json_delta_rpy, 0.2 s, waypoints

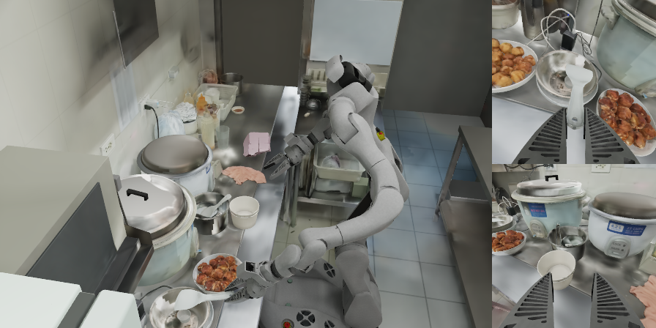R 273 -94 222, 74 35 -58, 43 -90 1, 74. L 343 586 158, 68 -6 -73, 16 -96 23, 32. Camera 134 1563 1402, 12 -82 -56, -99 -15 0

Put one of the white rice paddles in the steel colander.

{"right": {"position": {"x": -0.2, "y": 0.0, "z": -0.1}, "grip": 0.62}, "left": {"position": {"x": 23.2, "y": 24.1, "z": -19.7}, "rotation": {"roll": 0.2, "pitch": -0.2, "yaw": 0.1}, "grip": 0.22}}
